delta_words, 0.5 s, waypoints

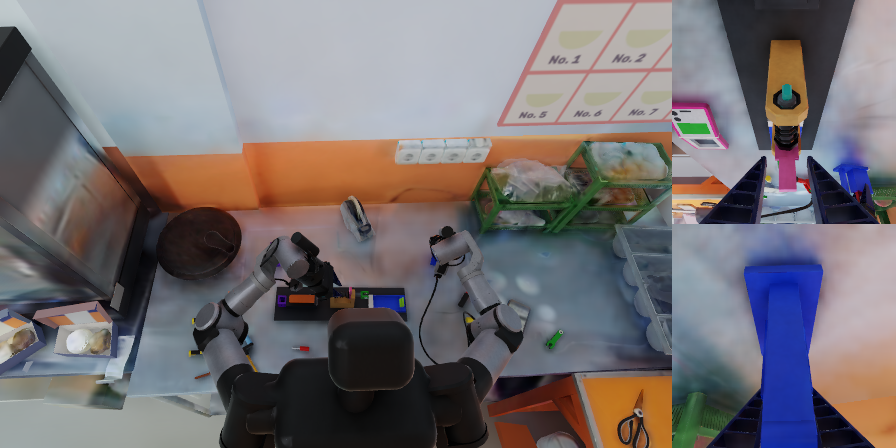R 417 1263 695, 16 88 44, -94 0 34, 30. L 18 1182 477, 46 89 -1, 1 0 100, 34. Camera 1320, 1 85 53, 100 -1 0

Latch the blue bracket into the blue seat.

R left 59 up 33 near 23 tipnear 6 ccw 20 tipright 3 close 30 L left 47 down 1 near 2 tipaway 0 close 1
